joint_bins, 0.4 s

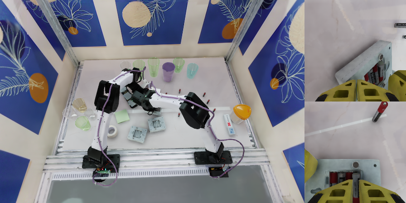R joints 55 125 94 -54 35 70, 326 -6 57, 51 -26 -82, -30 -95 11, 6. L joints -21 136 106 -63 43 13, 367 39 39, -29 -61 -74, -42 -62 67, 0. Camera -203 24 971, 52 -1 -86, -3 -100 -1

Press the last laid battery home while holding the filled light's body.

127 129 127 131 128 127 13 128 128 128 128 128 128 0
